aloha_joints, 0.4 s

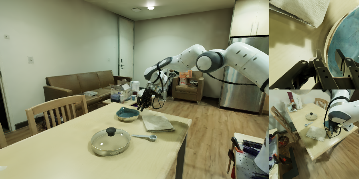R joints -13 55 -8 -70 44 122 -11, 766 -145 51, 23 45 -86, 44 75 50, 31. Camera 232 762 461, 53 -82 -23, -84 -55 1
[-0.225, 0.965, -0.145, -1.215, 0.774, 2.127, -0.197, 0.35]

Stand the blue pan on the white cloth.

[-0.227, 1.034, -0.134, -1.134, 0.780, 2.137, -0.200, 0.34]
